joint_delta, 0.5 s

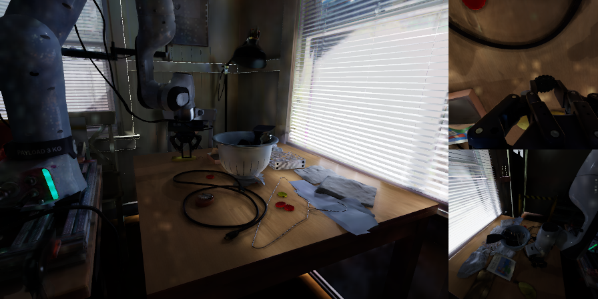R joints 16 30 13 -138 -11 173 -34, 425 287 66, 5 15 -99, -95 31 -1, 31. Camera 154 -671 373, 41 87 -28, 90 -43 1

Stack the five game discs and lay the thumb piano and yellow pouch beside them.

R505600505542506602509469
